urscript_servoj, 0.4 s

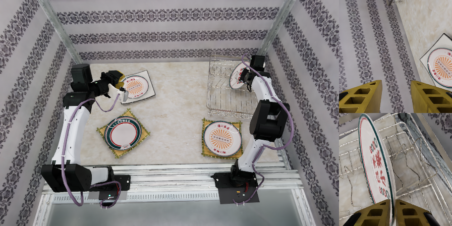R joints -13 110 90 -29 7 18, 503 -430 147, 60 -26 -75, -50 -86 -11, 4. L joints 3 74 77 -35 37 109, 366 207 327, 69 -58 -43, -34 27 -90, 29. Camera -160 5 952, 49 0 -87, -2 -100 -1
servoj([-0.2234, 1.9255, 1.5704, -0.4974, 0.1234, 0.3124]) # right
rq_move(245) # right
servoj([0.0509, 1.2874, 1.3402, -0.6055, 0.6426, 1.9061]) # left
rq_move(174) # left

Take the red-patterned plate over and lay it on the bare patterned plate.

servoj([-0.2399, 1.9108, 1.7269, -0.6293, 0.1110, 0.3008]) # right
rq_move(255) # right
servoj([-0.1436, 1.1754, 1.1915, -0.5209, 0.4692, 1.8025]) # left
rq_move(141) # left
